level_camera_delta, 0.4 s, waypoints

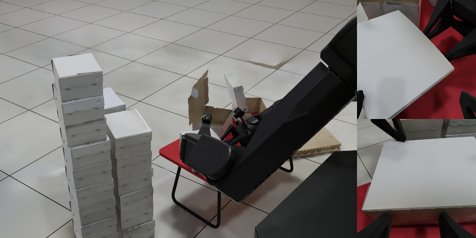R 141 822 1274, -88 37 -29, -30 3 95, 49. L 83 790 1199, 25 60 76, 95 -1 -30, 100. Camera 871, -1 49 87, 100 1 0

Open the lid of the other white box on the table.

R489499493502499500501 L495509499497499501500
